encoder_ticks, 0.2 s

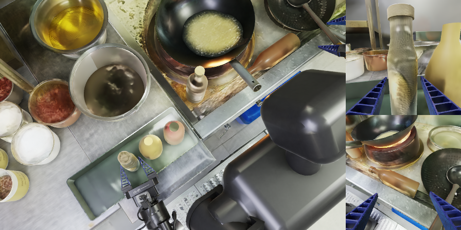R joints 65 -75 -36 -92 17 -52 -12, 239 -514 188, 72 40 -57, 48 -88 -1, 103. L joints 31 21 -2 -88 1 -53 71, 288 314 100, 97 -17 19, -17 -99 0, 66. Camera 109 263 1165, 21 -16 -97, -59 -81 0
2785,1192,1640,1003,2242,1461,1914,103,2396,2288,2021,1052,2056,1440,2856,66

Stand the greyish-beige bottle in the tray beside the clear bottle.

2785,1192,1640,1003,2242,1461,1914,103,2464,2293,2024,1023,2056,1402,2855,67
